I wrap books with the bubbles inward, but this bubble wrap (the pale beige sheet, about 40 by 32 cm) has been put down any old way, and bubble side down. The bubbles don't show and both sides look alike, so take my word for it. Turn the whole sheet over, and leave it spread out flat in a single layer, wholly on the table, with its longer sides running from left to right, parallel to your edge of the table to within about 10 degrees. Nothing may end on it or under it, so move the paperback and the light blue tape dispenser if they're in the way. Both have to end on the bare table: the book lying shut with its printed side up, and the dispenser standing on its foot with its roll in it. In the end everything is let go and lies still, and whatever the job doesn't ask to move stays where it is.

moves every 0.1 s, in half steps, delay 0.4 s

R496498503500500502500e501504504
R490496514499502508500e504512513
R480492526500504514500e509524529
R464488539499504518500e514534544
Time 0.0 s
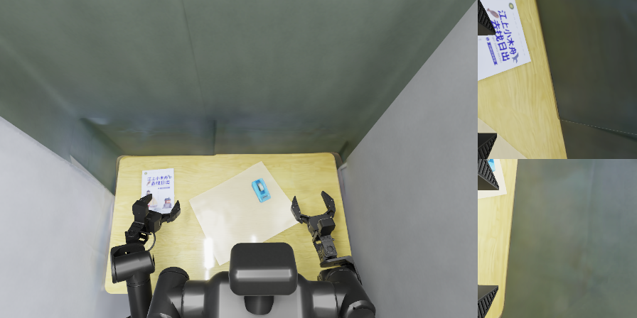C567 R567786339480526595598502520108e590762191 L425793334519559578597500476108e429775207

R449490545496504523500e517542560
R433486548495502527500e521546574
R419490547490498526500e523544587
R406494543487494520500e525542599
R396494534484490515500e525538609
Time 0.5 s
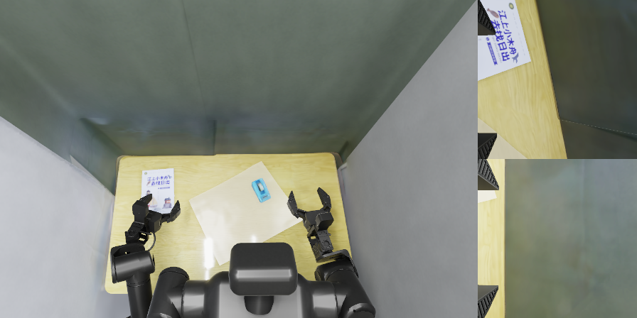C567 R562785345481525595598514516108e592766198 L425793334519559578597500476108e429775207

R392500521481486509500e526530615
R396502508480484499500e527520619
R406508496480482489500e527510619
R421508487483480483500e526500617
R442514480484480476500e525490611
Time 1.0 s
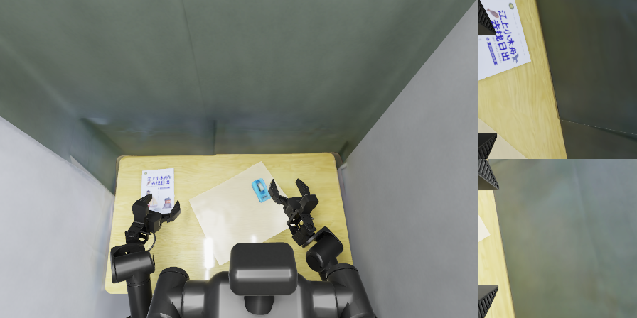C567 R541785354474533591593534514108e597776220 L425793334519559578597500476108e429775207

R464514478487480470500e524482603
R482514481490482467500e522476594
R500510486493486469500e520472582
R510508488495490470500e518472570
R517504493498492474500e514474554
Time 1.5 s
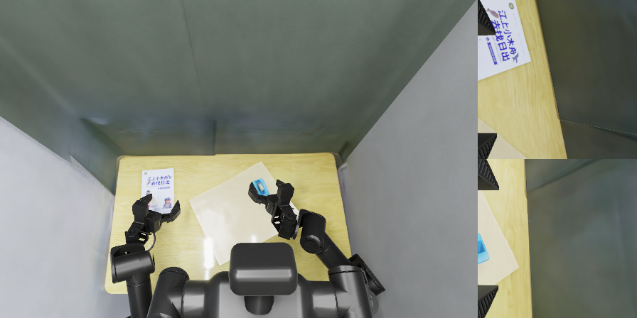C567 R521790349467556576594524523108e604776249 L425793334519559578597500476108e429775207

R515502495498492478500e511480539
R512500500500496486500e506488523
R505500503e504494510
hold
hold
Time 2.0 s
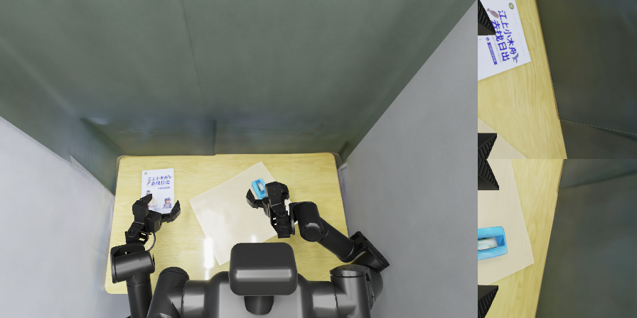C567 R522792346474566570595504531108e608771264 L425793334519559578597500476108e429775207

hold
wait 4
R497528509500492500481
R493556517500484500481
R497572519500482498483
R499546508498488500492
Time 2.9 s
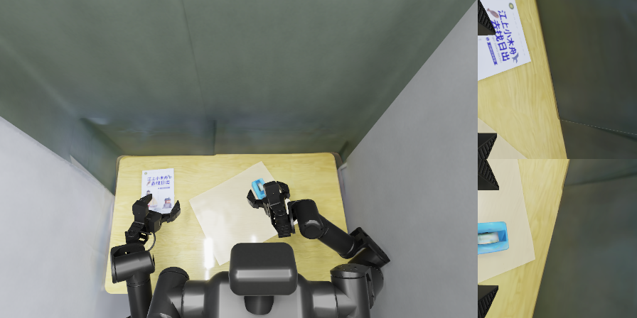C567 R523792346476567570595500532108e609770267 L425793334519559578597500476108e429775207

R503540504498494500500
R499540504500496500500
R500546500498496498500
R498534498
R500526498
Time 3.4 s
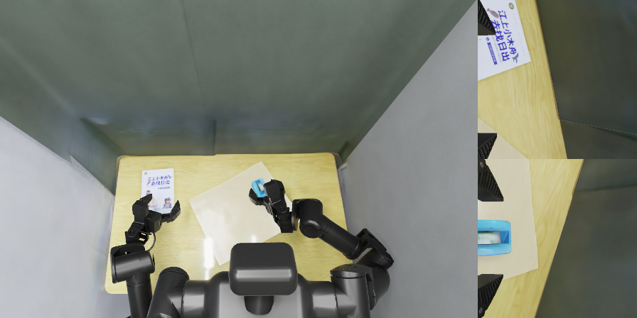C567 R522803350468567568591500542089e613768266 L425793334519559578597500476108e429775207

R497522496
R497522496
R498518498
R497518496
R497516496
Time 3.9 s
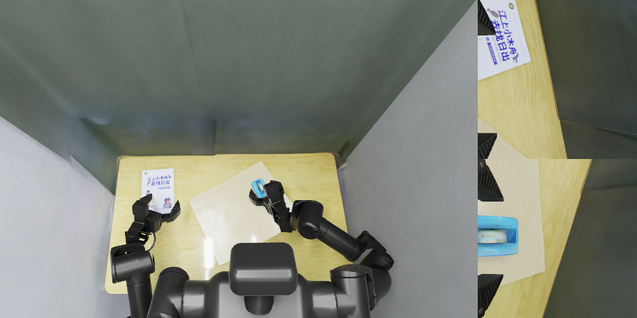C567 R522811351467567567590500544089e613768264 L425793334519559578597500476108e429775207

R497516494
R497510496
R497506496
R498502498
R496502499
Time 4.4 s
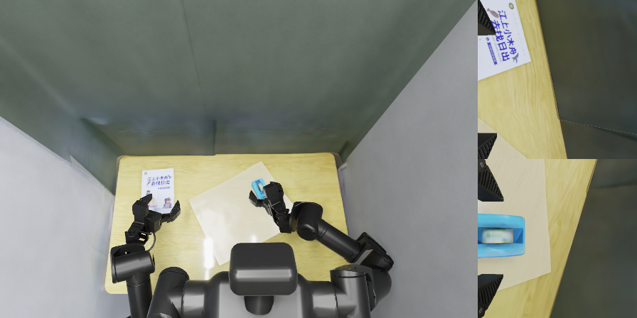C567 R522815351467567567590500544089e613768263 L425793334519559578597500476108e429775207

R496502499
R495500497
R496498499
R498500498
hold
hold
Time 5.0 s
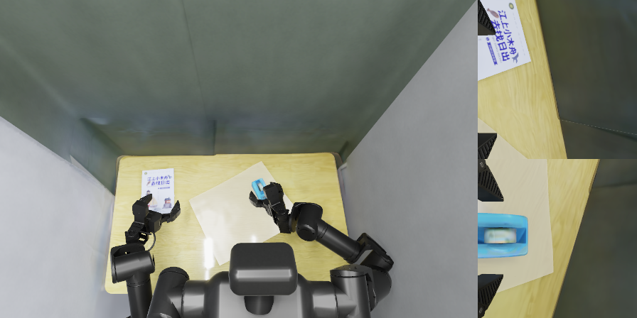C567 R522816350467567566590500544089e613768263 L425793334519559578597500476108e429775207

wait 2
R500498500500498500460
R500498500500498500460
R502500502500500500462
R502500502500500500480
R502500502500500500490
R502500502500500500490
R502500502500500500490
hold
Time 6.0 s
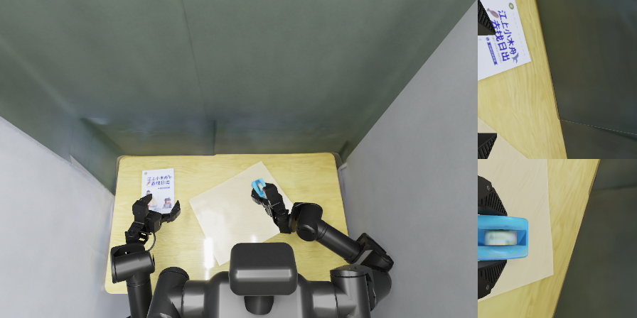C567 R522816350466567566589501545054e613768263 L425793334519559578597500476108e429775207

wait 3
R498456500
R494410501
R464410514504490501490
R435440523507482503490
R430466516502482502490
R427482513500482502490
R423490515500480502490
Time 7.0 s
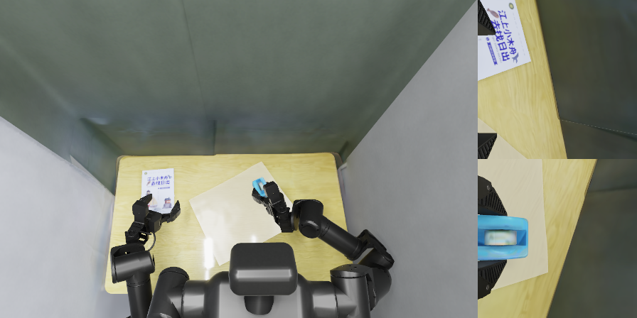C567 R521808350467569565589500546054e613767266 L425793334519559578597500476108e429775207

R422496516500480502490
R420494516502480502490
R419496514502478500490
R419496512500478500490
R420494516500480502490
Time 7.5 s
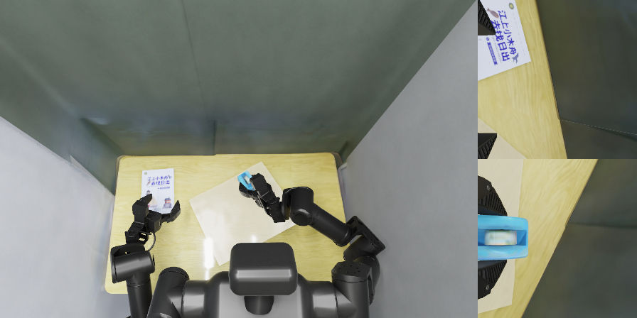C567 R505802354456568559580500559054e604767278 L425793334519559578597500476108e429775207

R420494516502480502490
R419494514502478500490
R419494514500478500490
R420492516500480502490
R421494514502480502490
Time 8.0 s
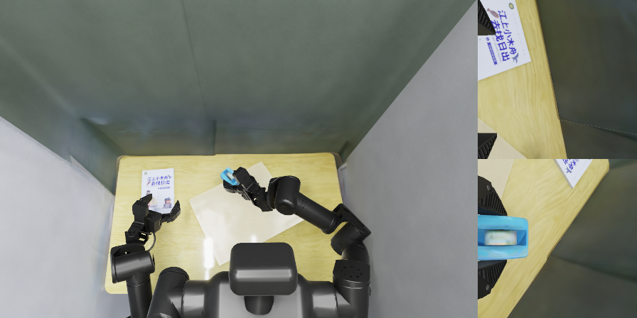C567 R486803358446567550569500573054e593764289 L425793334519559578597500476108e429775207

R419494512502480500490
R419494512502478500490
R419492514502478502490
R423506515502480500490
R427516513500482500490e442458526
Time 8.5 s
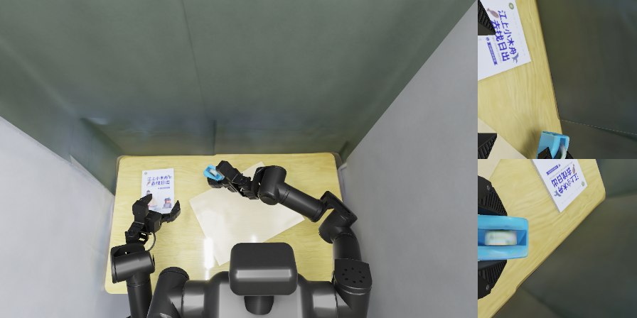C567 R468803362438567540554501584054e581758298 L425793334519559578597500476108e429775207

R442514506500486500490e453464520
R468524505502492500490
R482534501
R489538496
R490524492
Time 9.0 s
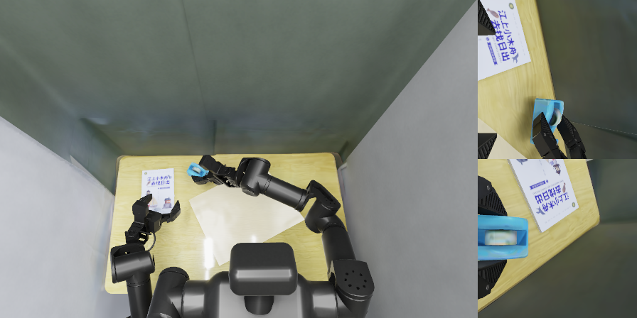C567 R450805365432567528539501592054e568750305 L425793334519559578597500476108e429775207

R490516492
R490514492e494494503
R490516492e495492505
R496514499
R496512501
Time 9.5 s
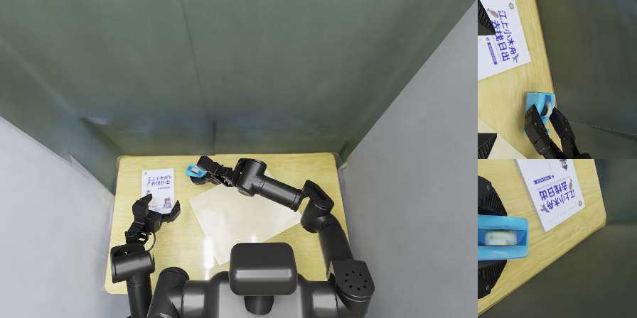C567 R448812367431567528538500593054e564750305 L425793334519559578597500476108e429775207

R493512495
R490512492
R490508492
R490502492
R492498491
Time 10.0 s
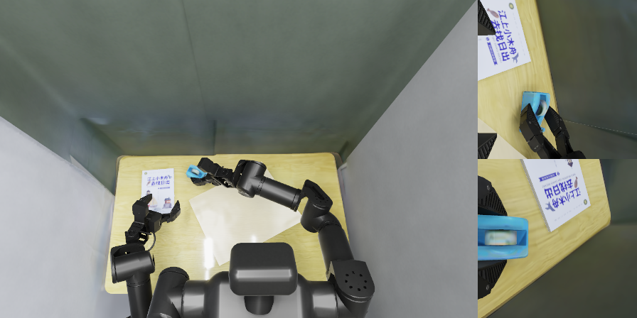C567 R448816367431567528538500593054e564749305 L425793334519559578597500476108e429775207

R492498491
R493500493
R493500493
R493500495
R495500497
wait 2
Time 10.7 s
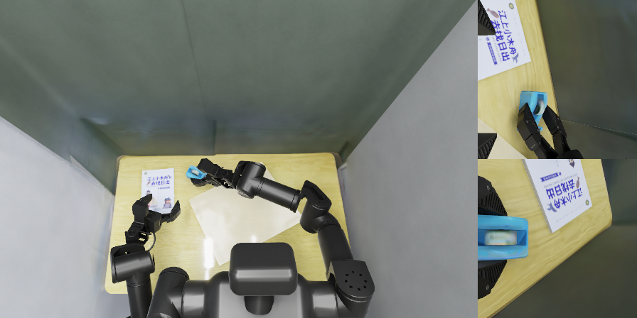C567 R447817366431567528538500593054e563750305 L425793334519559578597500476108e429775207

hold
R500500500500498500525
R500500500500498500525
R502500502502500498521
R502502502500500498509
hold
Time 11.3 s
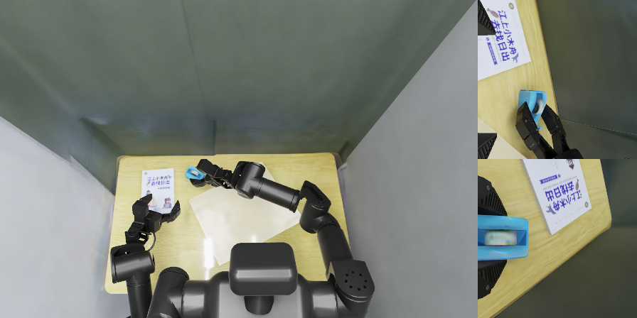C567 R447817366431567527537501593056e563750305 L425793334519559578597500476108e429775207

hold
hold
hold
R515464493
R529430489
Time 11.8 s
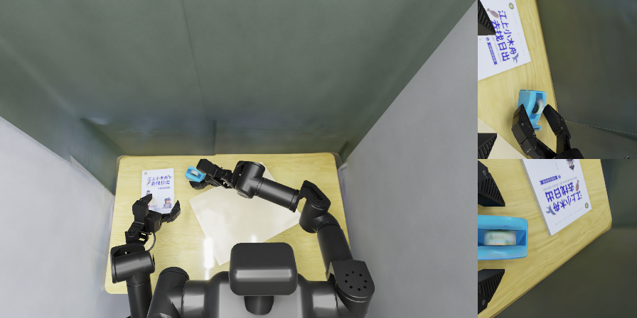C567 R447817366431567527536501593078e563749305 L425793334519559578597500476108e429775207

R536404496
R538404495
R522442498
R507476505
hold
hold
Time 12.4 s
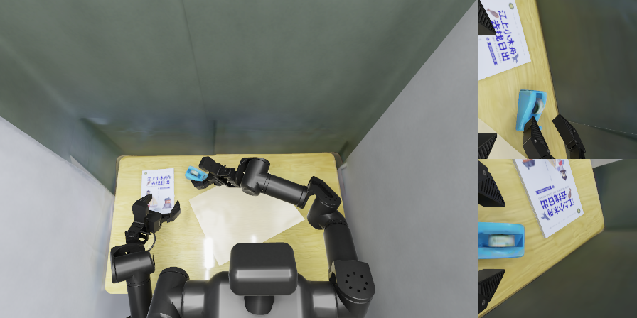C567 R452805362431568526536501593078e570747307 L425793334519559578597500476108e429775207

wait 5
R502500500500502502500e506506497
R509500494497504507500e514518489
R518502487492508512500e526534477
R534502486487514517500e539550465
R551504487485518519500e550562449
R574508493485524519500e562568434
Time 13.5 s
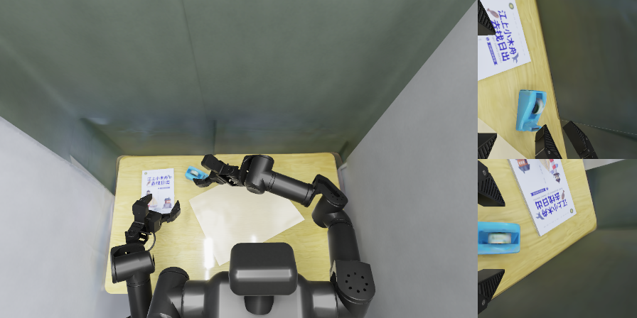C567 R454799362430567527537501593078e575747307 L425793334519559578597500476108e429775207

R597512497485528519500e571570419
R624516499487532517500e579564405
R648522501490536510500e583556394
R664524496492536503500e584542386
R673524490498534498500e583528382
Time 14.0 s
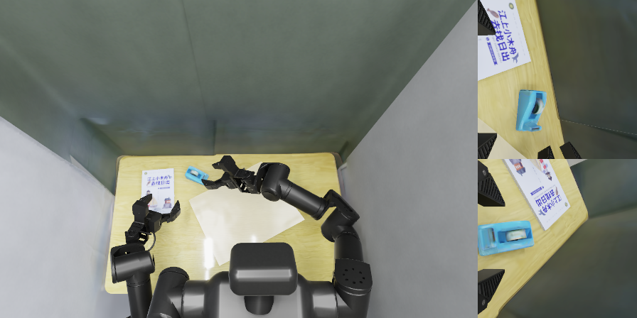C567 R466800360425559531549517586078e586759296 L425793334519559578597500476108e429775207

R677520481501532494500e583510382
R674518472502528487500e578496389
R658510464503524483500e570484399
R638502462505520483500e562474412
R613494462505514483500e552470428
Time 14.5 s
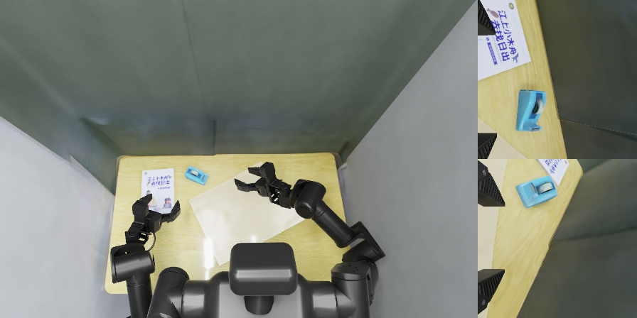C567 R504804360434557549571524567078e606769271 L425793334519559578597500476108e429775207

R588492467505508483500e541470444
R561492475504506487500e530476460
R536496484503504491500e518484477
R515498493e507494491
R504498497
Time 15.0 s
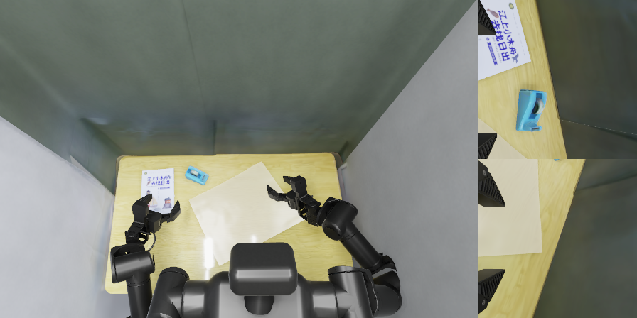C567 R539804352452563562584510554078e622765249 L425793334519559578597500476108e429775207

hold
hold
hold
hold
R494520511500500500462
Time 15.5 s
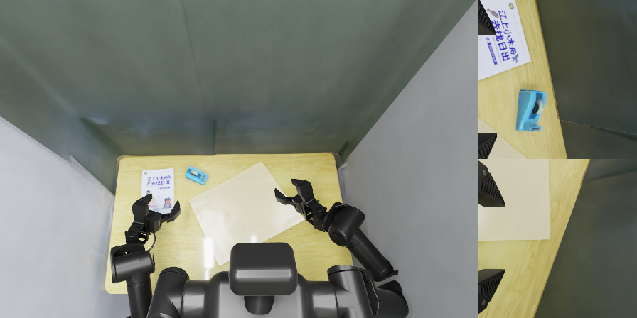C567 R546803349457564563585505552078e625762244 L425793334519559578597500476108e429775207

R489538520500500500462
R483542517498500502470
R488526510498500502488
R491522506
R493522505
R492524503
R492518503
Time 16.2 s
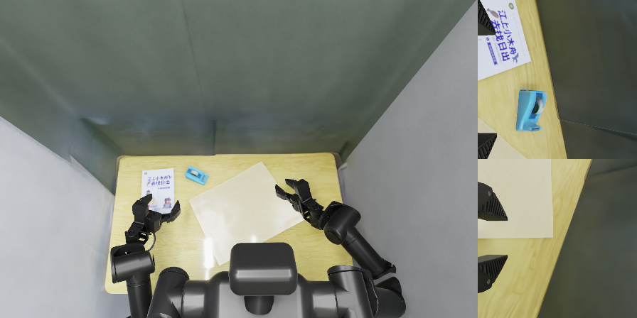C567 R544810353457564564585505552042e623764246 L425793334519559578597500476108e429775207

R494510501
R496510499
R496514501
R498518498
R495516497
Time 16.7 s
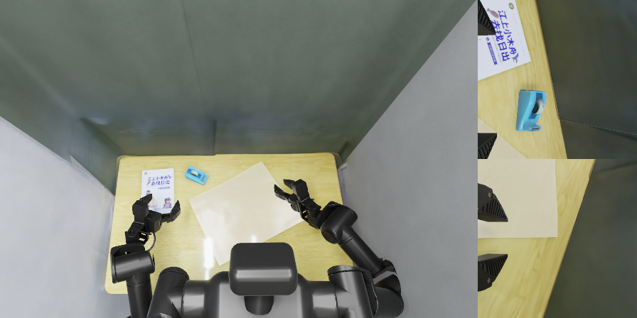C567 R544814354458564564585505552042e622765246 L425793334519559578597500476108e429775207

R495510497
R495506497
R498502498
R498502498
hold
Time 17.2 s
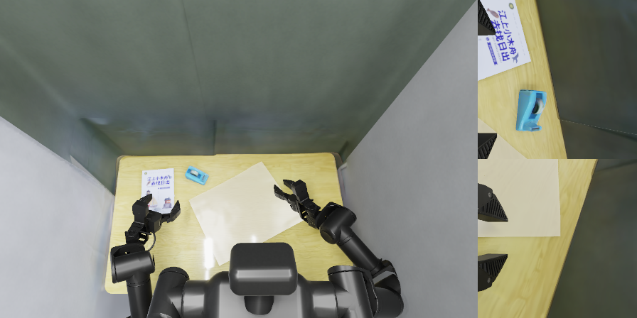C567 R544817354458564564585505552042e621766246 L425793334519559578597500476108e429775207

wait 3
R498500500500500500460
R500500500500500500460
R500500500500500500469
R502500500500500500489
R502500500500500500492
R500500500500500500492
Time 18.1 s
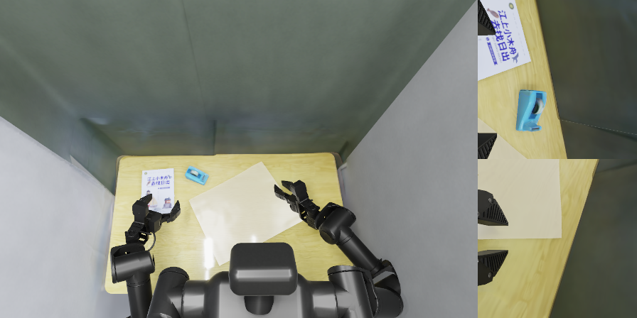C567 R543817354457564563585506552022e621766246 L425793334519559578597500476108e429775207

R500500502500500500492
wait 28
R522458498
R544414496500502500493
R565388503504508497493
R565390501504510497493
R567394499504516497493
R571394500504520497493
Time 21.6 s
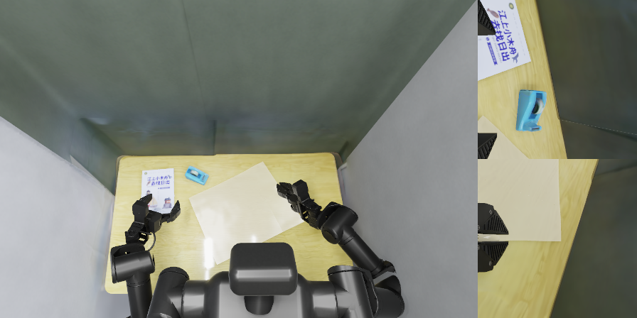C567 R545813353456565562585507552009e623764245 L425793334519559578597500476108e429775207

R571396498504524497493
R573396501504526497493
R569396500504526501493
R573394501505528503493
R545436502502516502493
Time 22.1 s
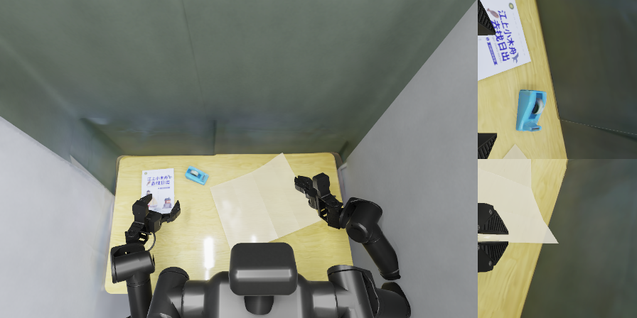C567 R561787351466566567591506541009e629758244 L425793334519559578597500476108e429775207

R519478503
hold
hold
hold
hold
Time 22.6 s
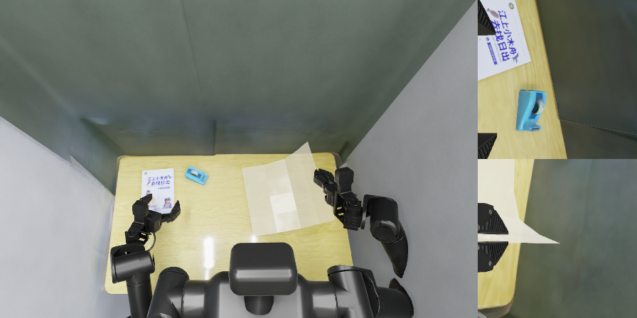C567 R575767350478564573597507523009e634752246 L425793334519559578597500476108e429775207

R522464498498512511493
R542428495496524521493
R553418501499530527493
R545430500499526529493
R536440498500524533493
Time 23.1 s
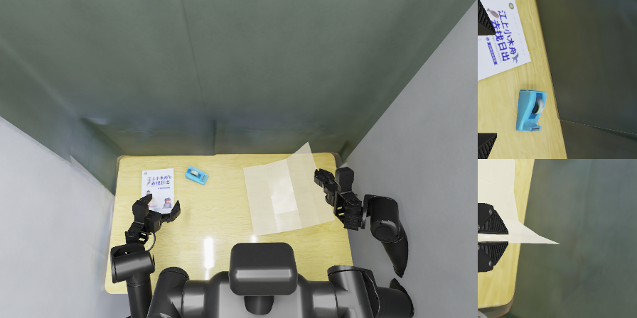C567 R575766350477564573597509522009e634752246 L425793334519559578597500476108e429775207

R534444498500524535493
R530448497502522534493
R528450497502522534493
R526450496504522534493
R526448496506522533493
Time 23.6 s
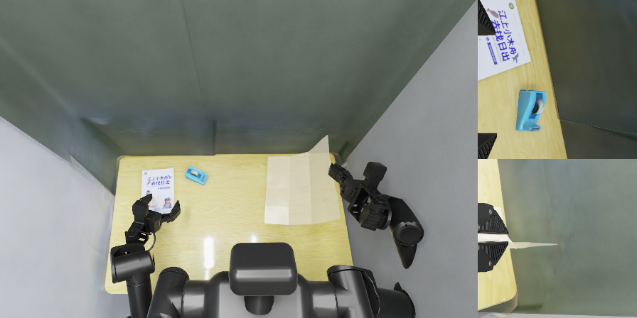C567 R585748349477561576594534501009e635750243 L425793334519559578597500476108e429775207

R523432494506522535493e493508485
R519418495508520535493e505494493
R507402495506514521493
R493390495504508510493
R461428499504500501493
